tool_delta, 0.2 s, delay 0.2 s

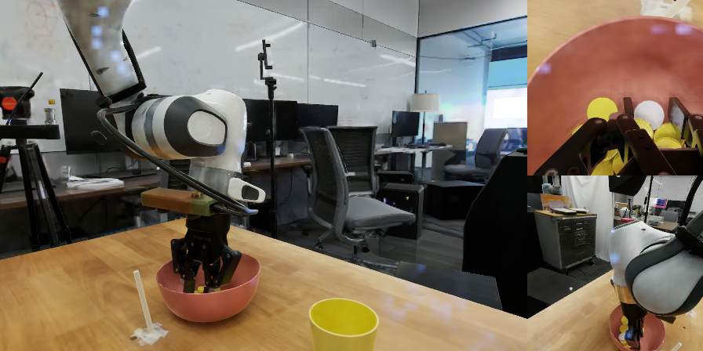R -114 280 514, -14 97 -22, -85 0 52, 40. Camera 296, 0 14 99, 100 2 0

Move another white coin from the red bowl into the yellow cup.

R500499489501500500460
